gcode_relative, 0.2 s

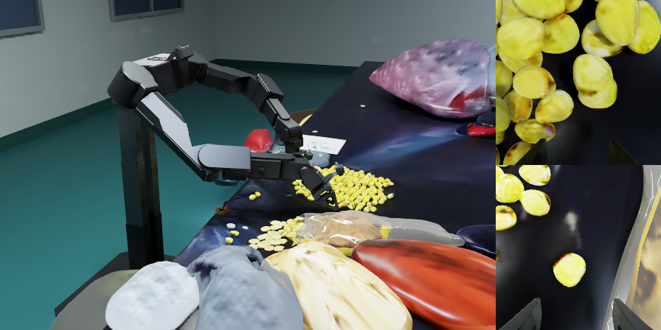R 662 -35 53, 58 26 -77, 41 -91 0, 45. L 444 235 39, 8 -5 -100, -53 -85 0, 38. Camera 951 -1663 790, -32 88 -34, 94 35 0

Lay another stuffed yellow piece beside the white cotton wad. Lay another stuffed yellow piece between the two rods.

T1 G91 G1 X4.7 Y5.4 Z-1.5 A0.4 B-0.3 C0.7 S44.8
T2 G91 G1 X0.6 Y4.2 Z-0.3 A0.1 B0.3 C0.3 S39.6
